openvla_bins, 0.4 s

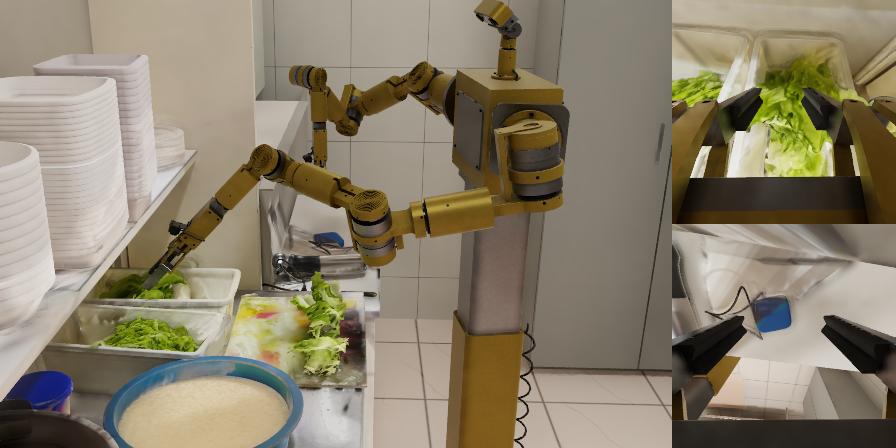R -48 -84 2424, 1 94 34, -10 -33 94, 91. L -409 120 1708, -69 68 24, -2 -35 94, 53. Camera 842, 0 -94 -34

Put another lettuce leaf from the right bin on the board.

128 128 128 128 128 128 255 117 140 129 128 128 128 152
